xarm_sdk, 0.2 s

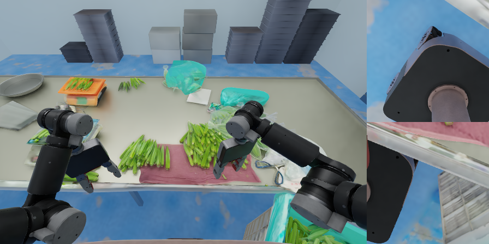R 444 -205 114, 0 1 -100, 34 -94 -1, 94. L 384 376 136, -1 0 -100, 53 -85 -1, 106. Base. Head 0 47. Camera 77 2 864, 69 1 -73, 1 -100 -1
right.set_servo_cartesian([443.6, -204.9, 114.4, -179.4, -0.1, 19.7])
right.set_gripper_position(752)
left.set_servo_cartesian([383.8, 376.3, 136.4, -179.6, 0.1, 32.3])
left.set_gripper_position(850)
base.move(0.0, 0.0, 0.0)
head.move(0.0, 46.6)

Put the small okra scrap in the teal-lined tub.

right.set_gripper_position(749)
left.set_servo_cartesian([383.8, 376.2, 136.3, -179.6, 0.1, 32.3])
base.move(9.9, -1.7, 0.1)
